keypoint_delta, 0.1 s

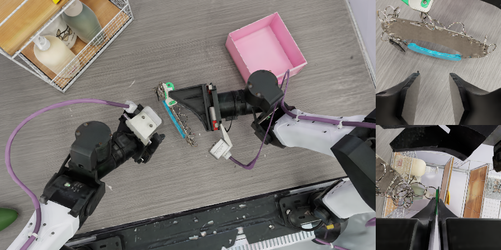R -31 588 170, -99 5 -16, -1 -98 -19, 4. L -82 649 110, 63 51 58, 68 -1 -74, 41. Camera 764, 0 98 18, 100 0 0

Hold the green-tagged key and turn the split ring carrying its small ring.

R500500500500496499500505501 L500500500503501496497501503
